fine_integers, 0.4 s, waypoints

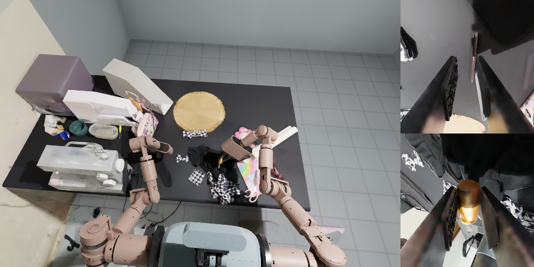R 510 -60 112, -19 55 -81, -26 -83 -50, 21. L 564 302 51, 27 -6 -96, 20 98 0, 18. Camera 6 37 1299, 49 3 -87, 8 -100 1
50988,-6019,11156,-25430,2672,3476,2126,56358,30231,5138,2912,28489,-454,1784

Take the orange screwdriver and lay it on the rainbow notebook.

51689,-20406,7367,-25819,11865,3914,1054,56357,30252,5139,2898,28492,-450,1726
